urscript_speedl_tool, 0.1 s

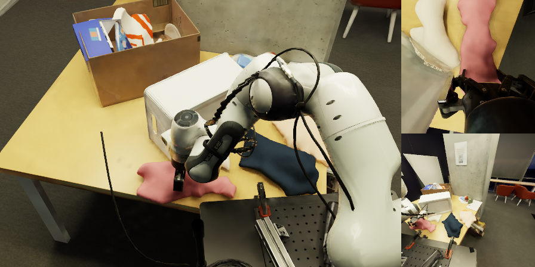R -71 1102 788, -9 99 9, -14 8 -99, 88. Camera 1153, 0 74 67, 100 0 0

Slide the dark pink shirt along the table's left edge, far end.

speedl(in_tool([-0.130, -0.004, 0.018, 0.08, -0.15, 0.09]), a=5)
rq_move(1)
